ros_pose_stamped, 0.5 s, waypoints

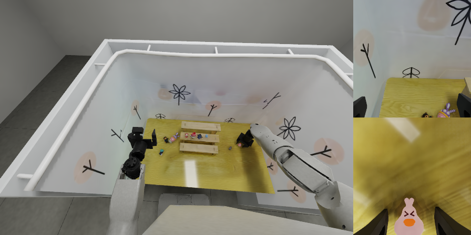R 526 -442 13, -13 11 -99, -67 -74 0, 46. L 452 235 391, 94 -3 -33, -3 -100 1, 89. Base. Head 0 58. Camera 161 62 988, 54 1 -84, 2 -100 -1
right_pose: {position: {x: 0.5261, y: -0.4417, z: 0.0130}, orientation: {x: -0.930, y: 0.358, z: 0.079, w: 0.028}}
right_gripper: {position: 0.0465}
left_pose: {position: {x: 0.4522, y: 0.2346, z: 0.3914}, orientation: {x: 0.816, y: -0.007, z: 0.577, w: 0.014}}
left_gripper: {position: 0.0891}
base: {forward: 0.0000, left: 0.0000, turn_left: 0.000}
head: {pan: 0.000, tilt: 1.014}

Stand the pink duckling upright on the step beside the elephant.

right_pose: {position: {x: 0.5306, y: -0.4299, z: 0.0171}, orientation: {x: -0.931, y: 0.356, z: 0.074, w: 0.033}}
right_gripper: {position: 0.0403}
left_pose: {position: {x: 0.4523, y: 0.2346, z: 0.3913}, orientation: {x: 0.816, y: -0.007, z: 0.577, w: 0.014}}
left_gripper: {position: 0.0898}
head: {pan: 0.000, tilt: 1.015}
